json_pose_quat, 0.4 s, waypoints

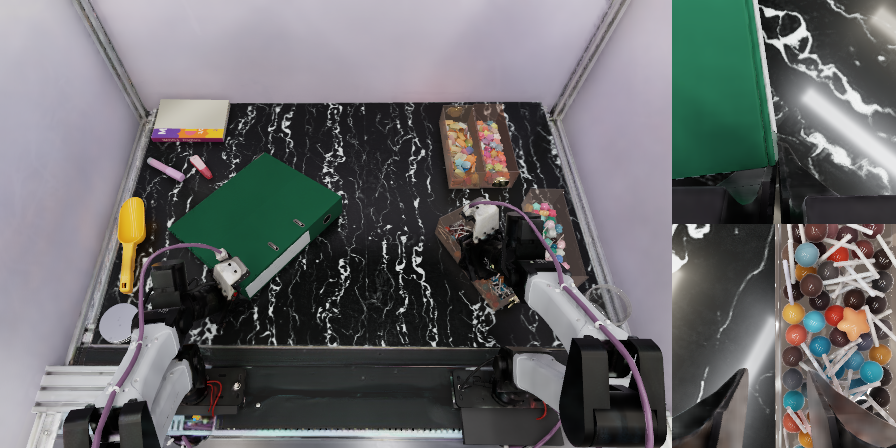R 263 -260 57, 62 35 -70, 49 -87 0, 31. L 181 226 27, 52 -64 -57, -77 -64 2, 3. Camera -176 9 949, 51 2 -86, 1 -100 -2
{"right": {"position": [0.263, -0.260, 0.057], "rotation": [0.097, -0.893, -0.233, -0.372], "gripper": 0.031}, "left": {"position": [0.181, 0.226, 0.027], "rotation": [0.205, 0.804, -0.371, 0.417], "gripper": 0.003}}

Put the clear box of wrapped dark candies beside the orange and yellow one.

{"right": {"rotation": [0.099, -0.893, -0.228, -0.375], "gripper": 0.000}, "left": {"gripper": 0.000}}
